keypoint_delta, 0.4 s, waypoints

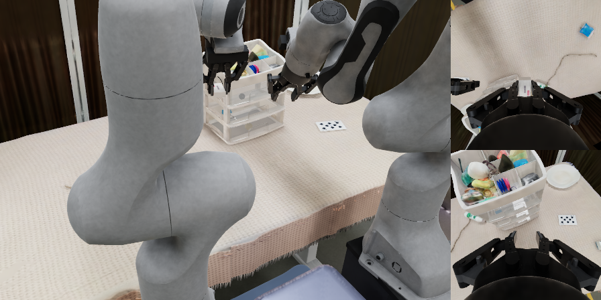R 161 551 1055, -16 85 51, 98 9 15, 46. L -16 497 994, -5 98 20, -98 -1 -20, 29. Camera 734, 0 57 82, 100 0 0

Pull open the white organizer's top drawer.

R491537532467489487463482529 L498497493507502499499501496
